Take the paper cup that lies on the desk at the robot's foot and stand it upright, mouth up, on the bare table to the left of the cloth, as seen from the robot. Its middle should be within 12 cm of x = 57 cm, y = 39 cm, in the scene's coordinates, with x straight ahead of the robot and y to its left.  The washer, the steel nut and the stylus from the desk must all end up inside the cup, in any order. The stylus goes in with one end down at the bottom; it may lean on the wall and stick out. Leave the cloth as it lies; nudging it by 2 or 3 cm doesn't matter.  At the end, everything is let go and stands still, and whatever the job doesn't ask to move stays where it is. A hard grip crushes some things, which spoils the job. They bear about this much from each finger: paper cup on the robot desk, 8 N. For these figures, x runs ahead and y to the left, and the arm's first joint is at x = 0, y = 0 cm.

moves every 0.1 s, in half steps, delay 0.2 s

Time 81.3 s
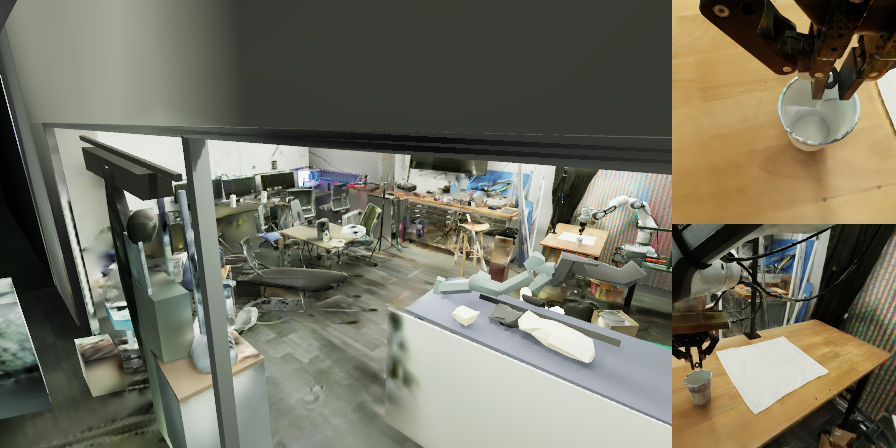C517 R999833999501600500420501440014e999727999

hold
R500518500
R498534500
R496554499
R494564501
R492562501
R494554501
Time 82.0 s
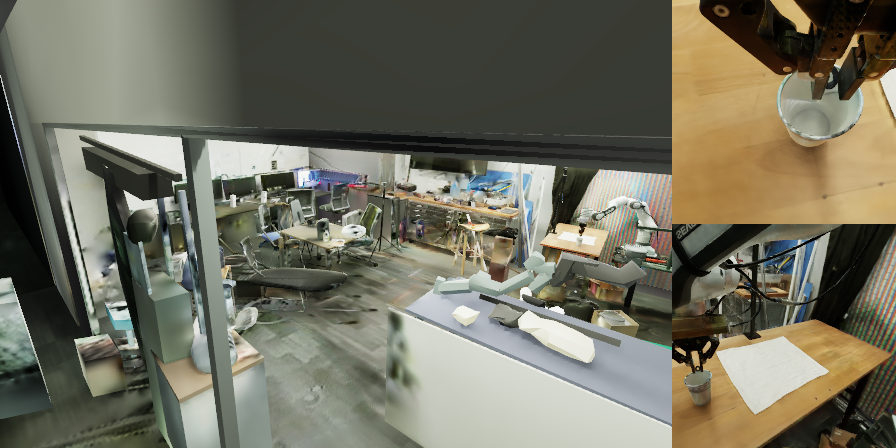C517 R999837999502600500420502440013e999728999

R496544501
R498534500
R500526500
R500522500
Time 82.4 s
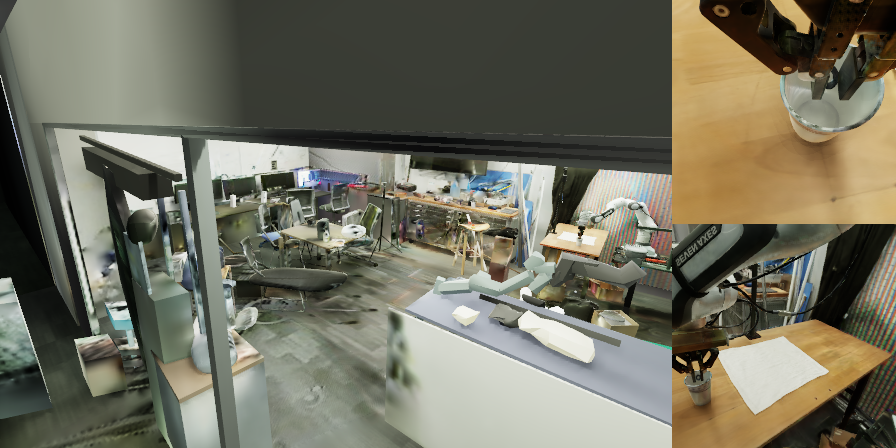C517 R999845999503600500420502440013e999731999

R502522500
R502522500
R502522500
R502518500
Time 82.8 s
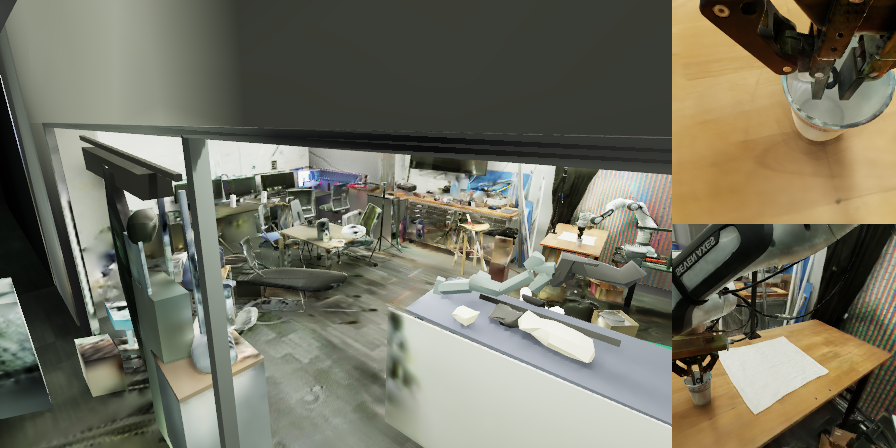C517 R999848999503600500420502440013e999732999

R502512500
R502506500
R504504501
R504502501
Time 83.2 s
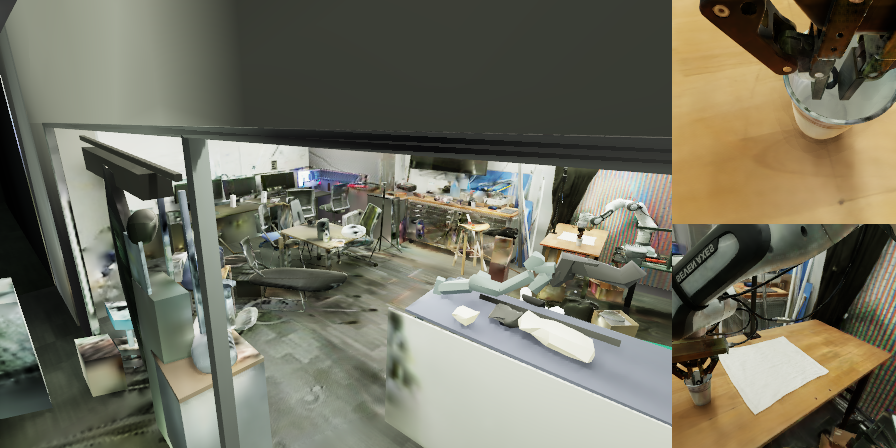C517 R999850999503600500420502440013e999733999

R506502499
R506500499
R506496499
R506492499
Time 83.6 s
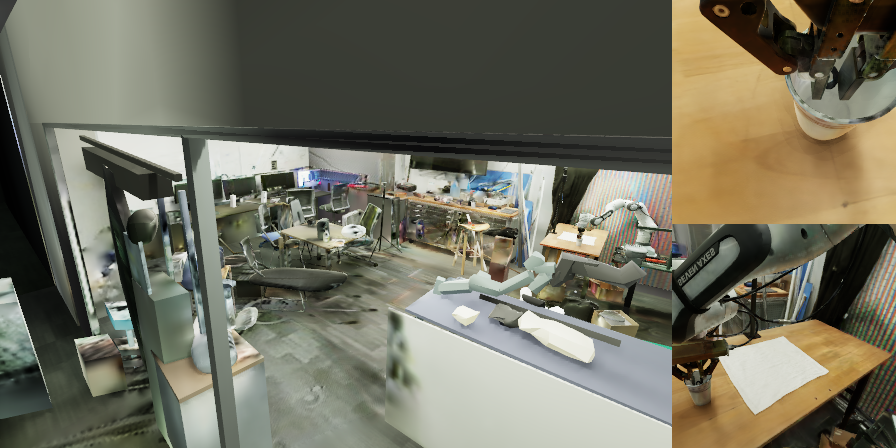C517 R999852999501600500420501440013e999733999

R504492501
R504492501
R502496500
hold
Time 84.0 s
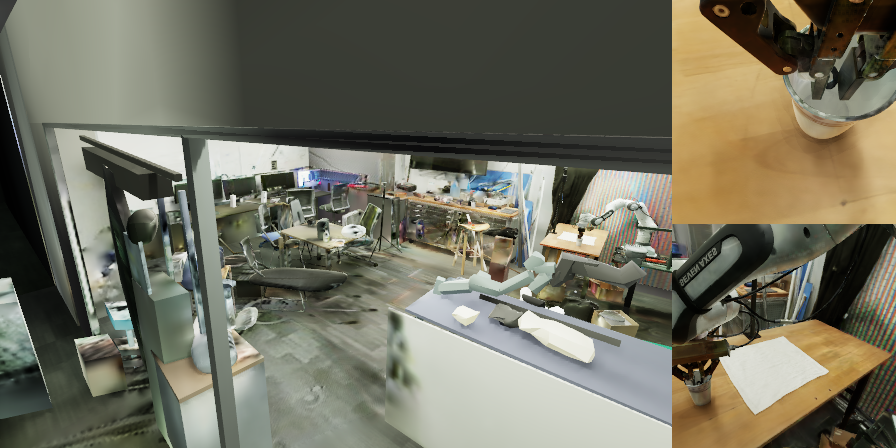C517 R999851999500600500420500440013e999732999

hold
hold
hold
R500502502500500500514
R500502502500500500506
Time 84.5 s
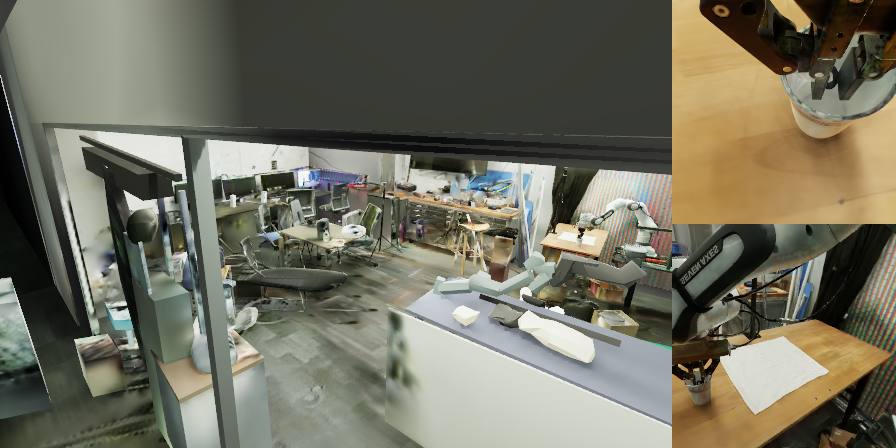C517 R999850999500600500420500440013e999732999

R498500502500500500506
hold
R498486500
R498474500
